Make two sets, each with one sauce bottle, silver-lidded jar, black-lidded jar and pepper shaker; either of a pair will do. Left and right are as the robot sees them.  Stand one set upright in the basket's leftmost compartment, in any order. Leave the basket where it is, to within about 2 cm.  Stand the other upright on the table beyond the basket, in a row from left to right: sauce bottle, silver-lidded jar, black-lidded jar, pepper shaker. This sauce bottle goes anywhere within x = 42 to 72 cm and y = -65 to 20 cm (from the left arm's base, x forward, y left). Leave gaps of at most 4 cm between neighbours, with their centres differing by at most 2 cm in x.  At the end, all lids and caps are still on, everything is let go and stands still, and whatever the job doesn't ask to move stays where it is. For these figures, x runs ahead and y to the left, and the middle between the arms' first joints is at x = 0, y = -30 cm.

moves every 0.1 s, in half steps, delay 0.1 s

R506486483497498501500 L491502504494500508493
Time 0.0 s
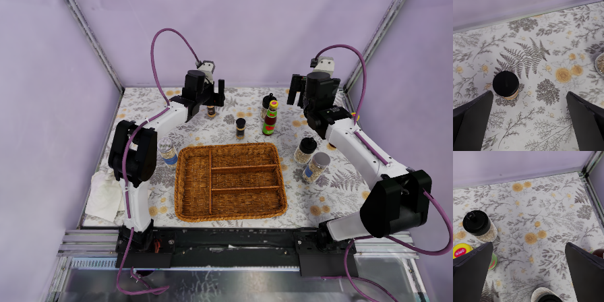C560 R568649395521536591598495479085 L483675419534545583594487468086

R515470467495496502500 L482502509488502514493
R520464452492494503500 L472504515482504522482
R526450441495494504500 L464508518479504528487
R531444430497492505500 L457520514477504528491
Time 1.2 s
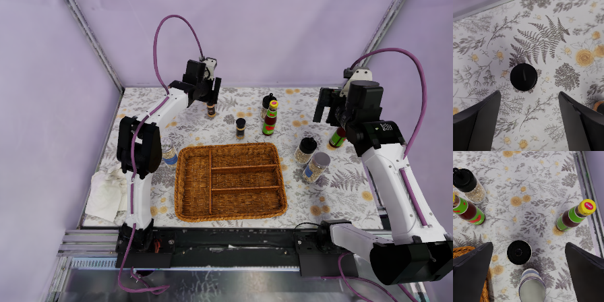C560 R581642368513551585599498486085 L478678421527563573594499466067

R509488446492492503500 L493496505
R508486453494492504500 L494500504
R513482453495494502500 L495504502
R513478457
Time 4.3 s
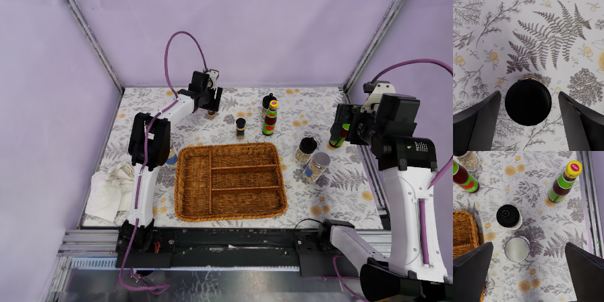C560 R587641351508560580600500490085 L478698427525567570594500467067

L509480522511500497494
L507478517508500497490
L506478514508500497493
L505480512505500498489
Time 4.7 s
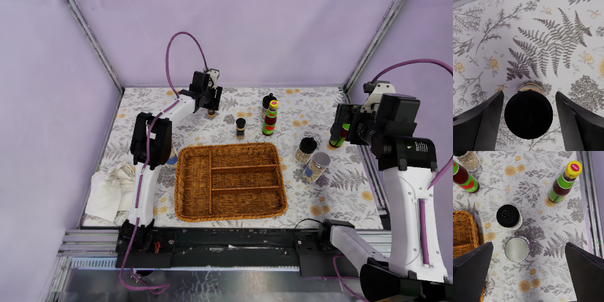C560 R587641351508560580600500490085 L478698429525565571594500467058

L505482512505500498493
L503482511505500498471
L504492506503500499475
L502500501500500500482
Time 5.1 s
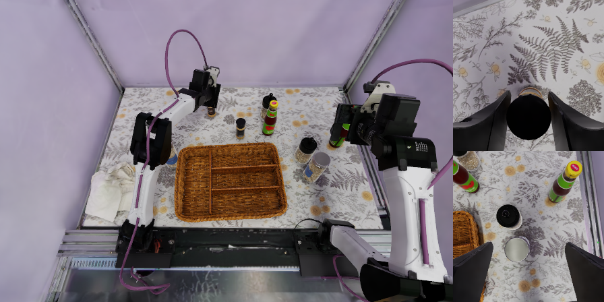C560 R587641351508560580600500490085 L479696431526563573594500467041

L500500500500500500486
L500502500500500500486
L500500500500500500486
L500482500
L500462500
L501436498
L501412498
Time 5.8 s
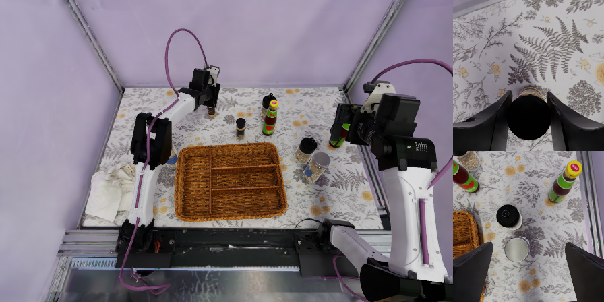C560 R587641351508560580600500490085 L479694431526564573594500467039

L499412497
L496420494
L494446490
L493466487
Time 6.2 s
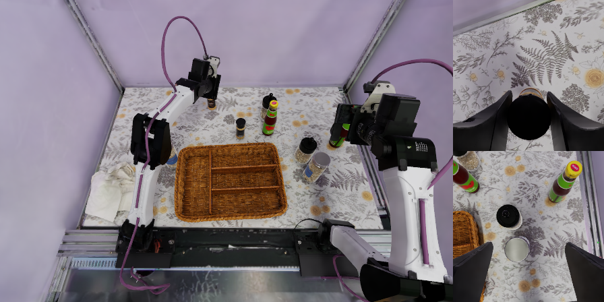C560 R587641351508560580600500490085 L480684432526562574594500467039

L493478487
L496476491
L497472496
L497470496
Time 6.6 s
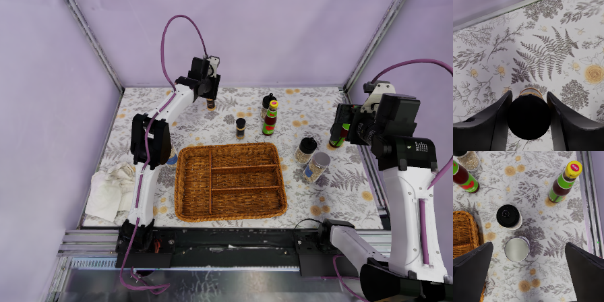C560 R587641351508560580600500490085 L479684431525565572594500467039

L498470499
L498470499
L500468500505502498490
L500468500505502498490
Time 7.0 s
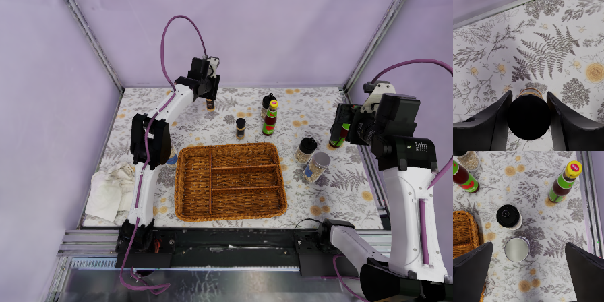C560 R587641351508560580600500490085 L479685431525565571594500467039

L502470501505502498490
L504474502505502498490
L504482502
L504494500
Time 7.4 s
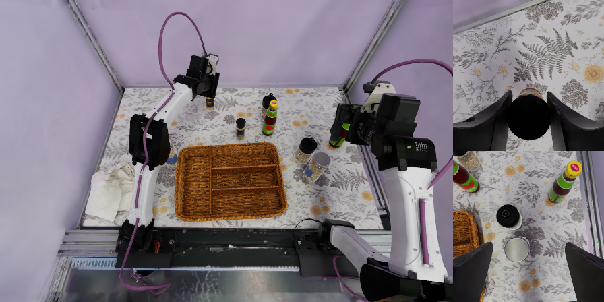C560 R587641351508560580600500490085 L479681431525564573594500467039

L503504499
L502508501
L502508501
L502508501
L502508501
L502508501
L502508501
L502506501
L502506501
L500484491
L497462483
L497452467500502500490
L493442452500504500490
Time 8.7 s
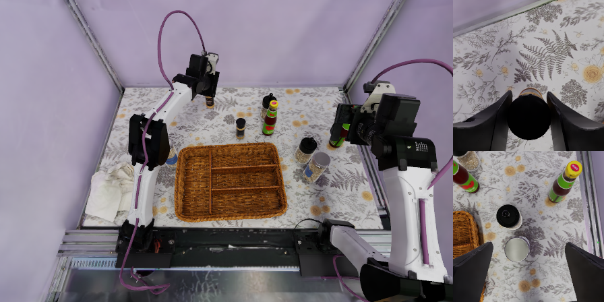C560 R587641351508560580600500490085 L478680430525563573594501467039

L492442428500506500490
L491456412498508499490
L494478402498512499490
L495490405498512499490
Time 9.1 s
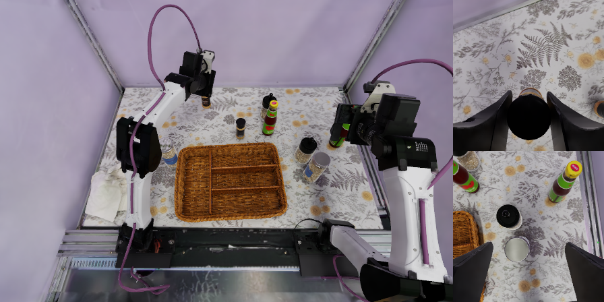C560 R587641351508560580600500490085 L475671421526563573594501466039

L498498407498514499490
L503498410501514498490
L506498409501516498490
L504500408501516498490
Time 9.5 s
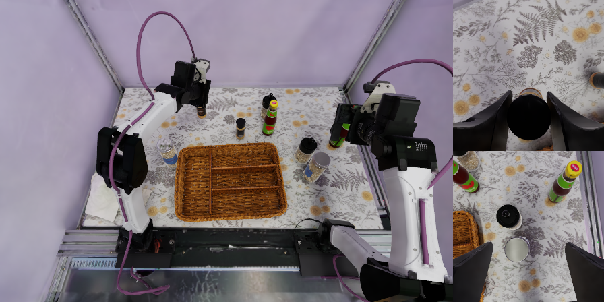C560 R587641351508560580600500490085 L472669406528564572593501463039

L504502408501516498490
L502506409501516498490
L503512407498516499490
L503514407498516499490
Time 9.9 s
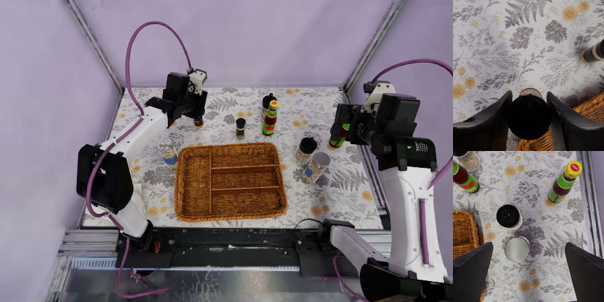C560 R587641351508560580600500490085 L470668392532562571591501458039

L501518406498516499490
L500520403496518500490
L500522403496518500490
L499524405496518500490
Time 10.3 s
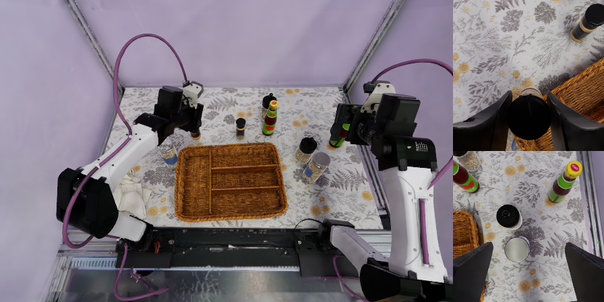C560 R587641351508560580600500490085 L468667378537561570588501453039

L499532401493518501490
L499536401490520502490
L497542400489520503490
L496550397487522504490
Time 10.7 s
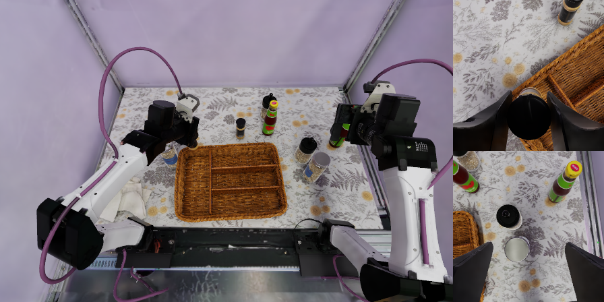C560 R587641351508560580600500490085 L467665365542558570585502447039

L495560401486520506490
L496562406484520505490
L498566429484516505490
L500570446484514505490
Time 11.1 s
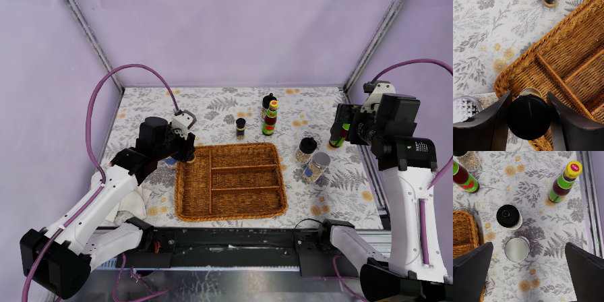C560 R587641351508560580600500490085 L465668352548557567580503440039

L504582466484510505490
L506590476484508505490
L509590487487506503490
L511582492493506501490
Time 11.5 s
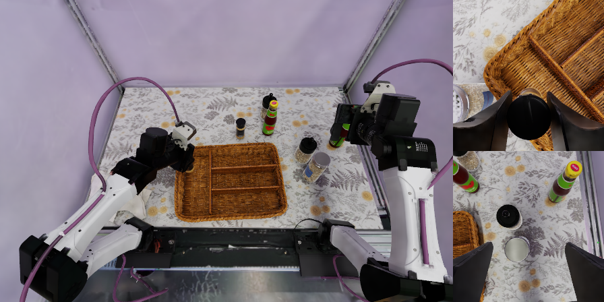C560 R587641351508560580600500490085 L464676347548561563579502438039

L513574497493506501490
L513564497493506501490
L513556497493506501490
L512550495493506501490
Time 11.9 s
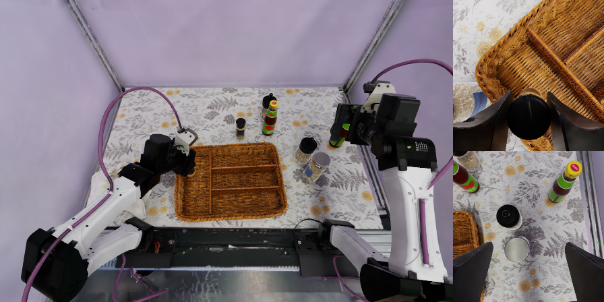C560 R587641351508560580600500490085 L464683347548561563578502438039

L509552491493506501490
L507552490490506502490
L508554488490504502490
L508552488490504502490
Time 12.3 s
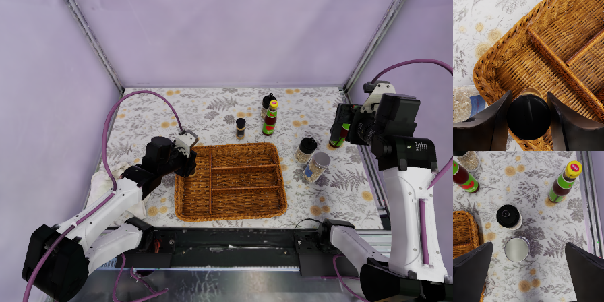C560 R587641351508560580600500490085 L464686348549559564578502438039

L506548488490504502490
L505542489489504503490
L505538489489504503490
L504538488487504503490
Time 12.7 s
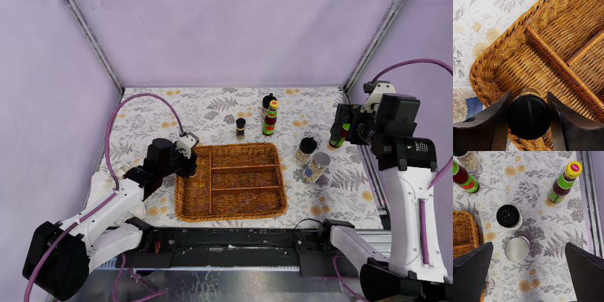C560 R587641351508560580600500490085 L465688348549559564578502437039

L505536487487504503490
L505536487487504503490
L503534486489504503490
L502522487493502501490
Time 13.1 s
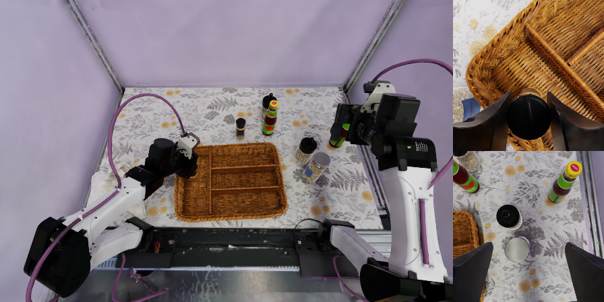C560 R587641351508559580600500490085 L465691348549561562578501437039

L502508492
hold
hold
hold
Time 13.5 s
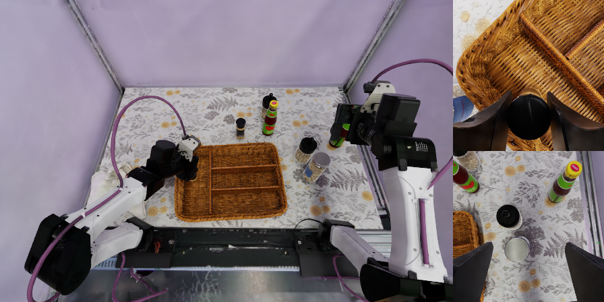C560 R587641351508559580600500490085 L465693346550563560577500436039

hold
L500498500500500500516
L500498500500500500516
L500498500500500500514
hold
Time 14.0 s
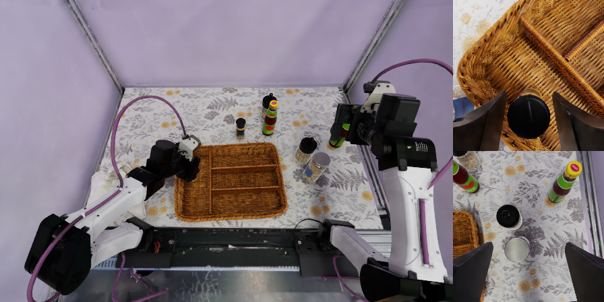C560 R587641351508559580600500490085 L465692347550562560577501436053

hold
L499502497
L499504497
L497480496
L496454498
L496426500497496501500
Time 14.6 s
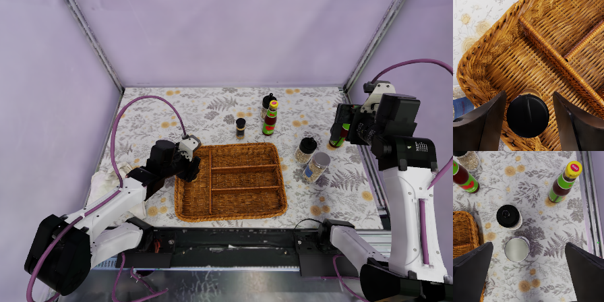C560 R587641351508559580600500490085 L465692346550563560577500436054

L493406505
L484412501496490503500
L474424498490488506500
L458436499487480507507
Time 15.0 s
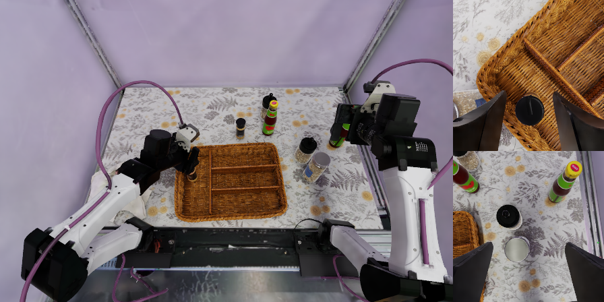C560 R587641351508559580600500490085 L467676348551559562577501436054

L444440505485472508507
L429458511484464510515
L423470515484458510511
L416496520482454509519
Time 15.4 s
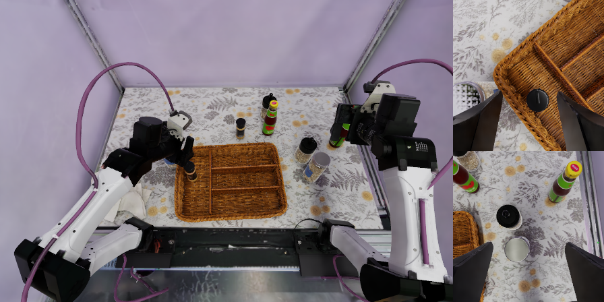C560 R587641351508559580600500490085 L461664350545561565582500443067

L410514522479450510512
L431520516485460508508
L437518517487464507500
L444512517490466506500
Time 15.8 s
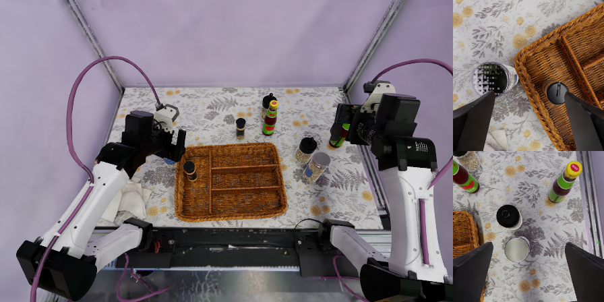C560 R587641351508559580600500490085 L452665352531567568591499459081

L440510521491466504500
L444510521493468505500
L459504515495476504500
L464504513495480504500
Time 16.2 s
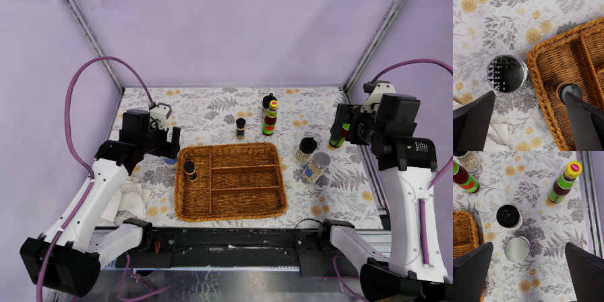C560 R587641351508559580600500490085 L446667354522569569596499471081

L467506512495482504500
L466508514495480504500
L467510512495480504500
L467510512496482503500
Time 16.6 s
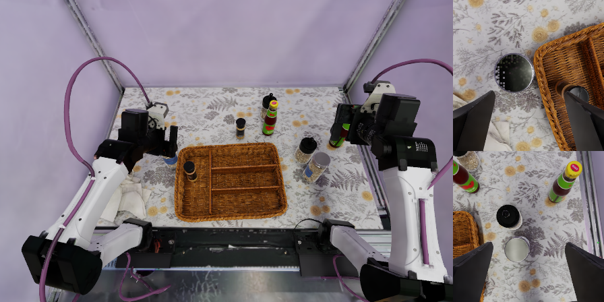C560 R587641351508559580600500490085 L443668355518570569597499475081

L467512512498482504500
L469510511498484504500
L478510509498488504500
L480510508498488504500
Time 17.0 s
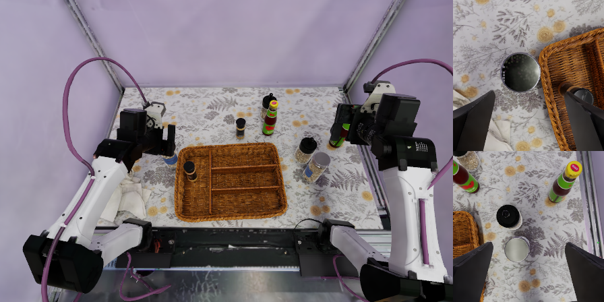C560 R587641351508559580600500490085 L441668355516571569598499479081

L482510509497490505500
L482510509497490505500
L482510509498490504500
L485506508498492504500
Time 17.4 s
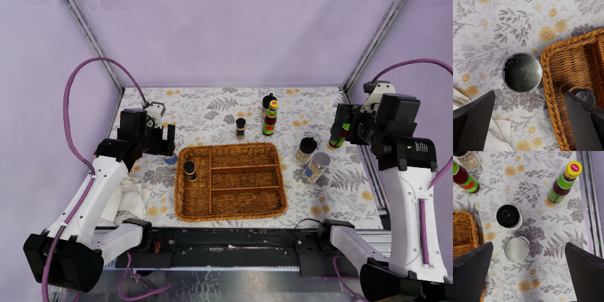C560 R587641351508559580600500490085 L440669356514571569598499481081

L488502505501494503500
L494500504
hold
hold
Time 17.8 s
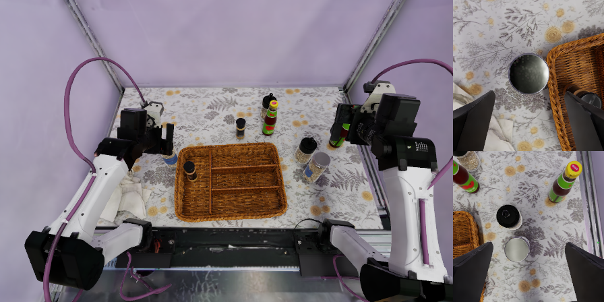C560 R587641351508559580600500490085 L439669357511572569599501484081

hold
hold
L503518508
L503536520
L505558530
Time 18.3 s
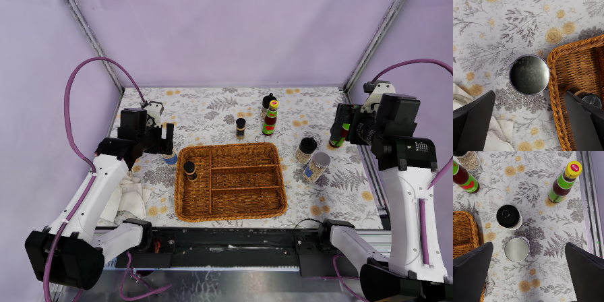C560 R587641351508559580600500490085 L439670357511571570599501484081

L505572534
L506566537
L507556539
L505538534506500496500
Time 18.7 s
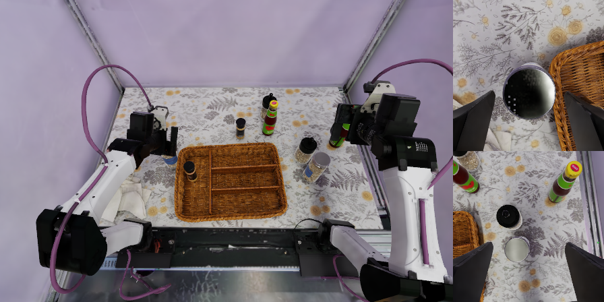C560 R587641351508559580600500490085 L439681361510574567599501484081

L505528530506500496500
L504514518
L504506509
L504504502503502499493
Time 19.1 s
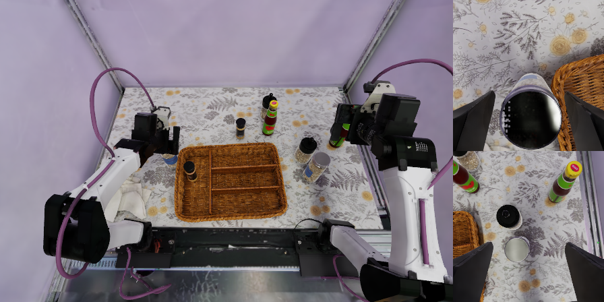C560 R587641351508559580600500490085 L439685366510572569599501485081

L504506497500502500493
L503506495498502499489
L503508495498502499493
L503506495498502499470
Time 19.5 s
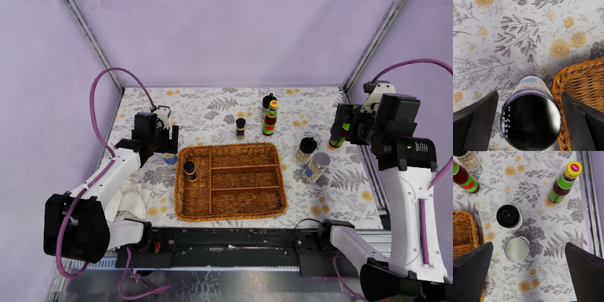C560 R587641351508559580600500490085 L440685366510571570599501485072

L503506495498502499474
L502502496500502500482
L502502496500500500486
L501500498500500500486
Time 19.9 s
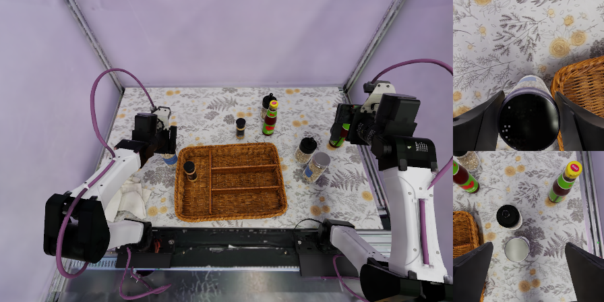C560 R587641351508559580600500490085 L440685366511571569599500484058

L501500498500500500486
L502482496
L502462496
L500436496
L501410498
L502396505
L503388515512500499490
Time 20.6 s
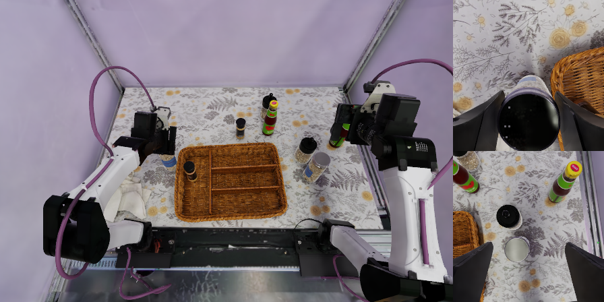C560 R587641351508559580600500490085 L439683363510576565599500485058

L502408514514500498490
L501432512512500499490
L499448511512500499490
L500450513512500499490
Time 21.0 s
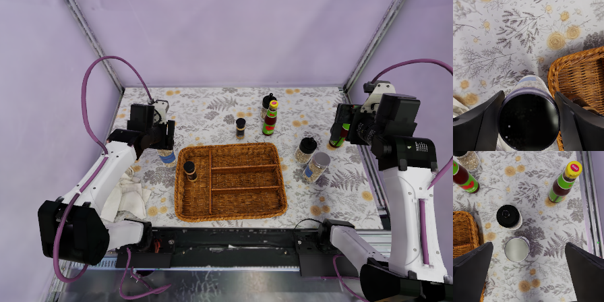C560 R587641351508559580600500490085 L439677363510576564599500485058

L502446519516500499490
L502444523517502497490
L502448523517502497490
L502460519514500498490
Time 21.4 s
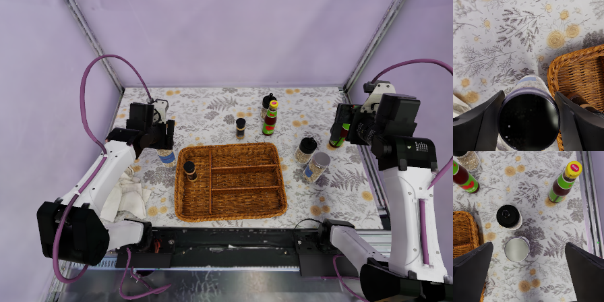C560 R587641351508559580600500490085 L439674364510575565599500485058

L502480510507502499490
L502496505
L503500504
L503500504
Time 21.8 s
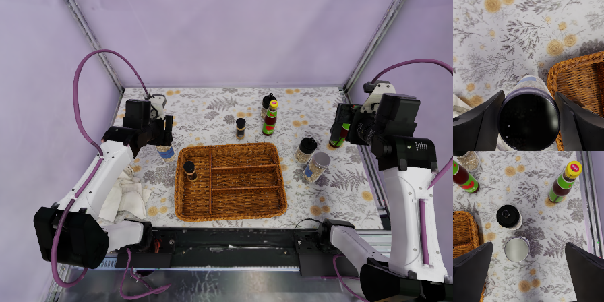C560 R587641351508559580600500490085 L439670365510572568599501485058

L503500504
L503500504
L503502504
hold
hold
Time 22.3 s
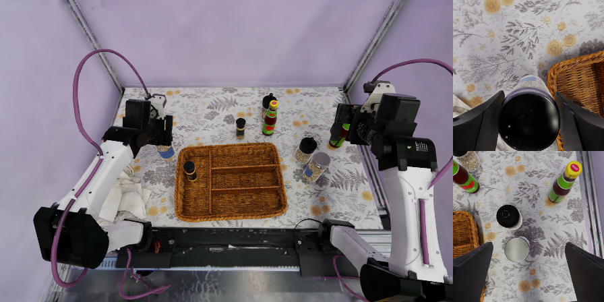C560 R587641351508559580600500490085 L439670365511572569599501484058

hold
hold
L500504500
hold
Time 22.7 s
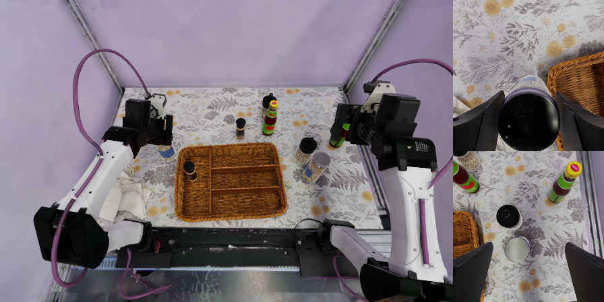C560 R587641351508559580600500490085 L440670365511572569599500484058

hold
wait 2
L505478498
L510456498500502500490
L524444497500508500490
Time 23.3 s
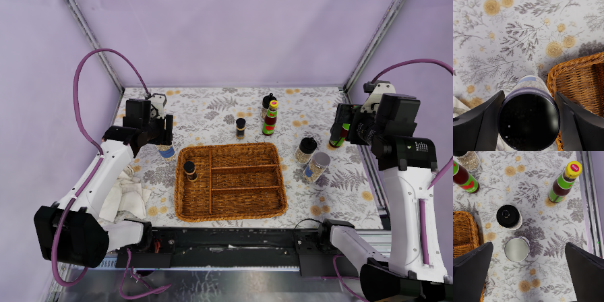C560 R587641351508559580600500490085 L440669366511572569599500484058

L538448492497512501490
L561472486493520501490
L579490482489526503490
L590506483489528503490
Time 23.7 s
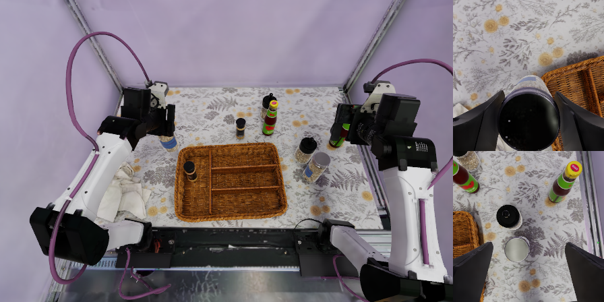C560 R587641351508559580600500490085 L446659368515568571598501478058

L591510484490528502490
L590514483492526503490
L587516479495526502490
L578520470496524503490
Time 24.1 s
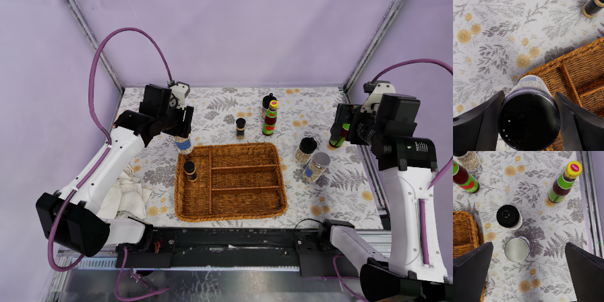C560 R587641351508559580600500490085 L460660367525571566593501463058

L570522464497522501490
L546528472500516500490
L526540480500508500490
L508560484
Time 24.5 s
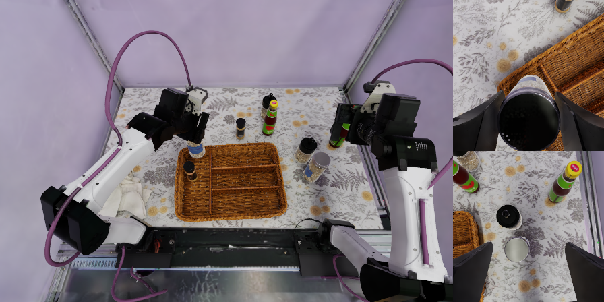C560 R587641351508559580600500490085 L471661363533571562588501452058

L500566487
L498566490
L498558495
L502550496
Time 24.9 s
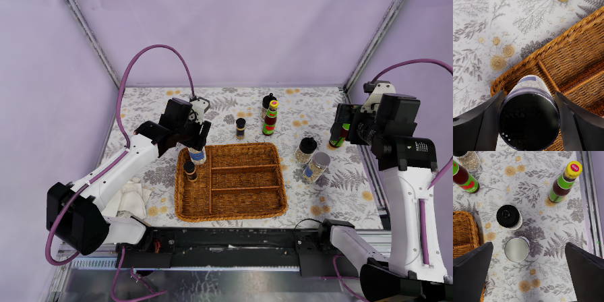C560 R587641351508559580600500490085 L471671362533573560587501451058

L502538496
L502534496
L503532495
L502534492
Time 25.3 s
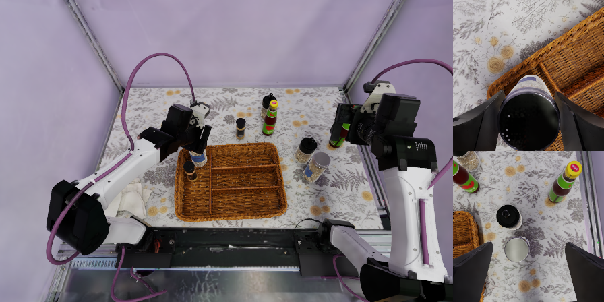C560 R587641351508559580600500490085 L471676363534571561587501451058

L501534489
L499536488
L497538489
L497534489
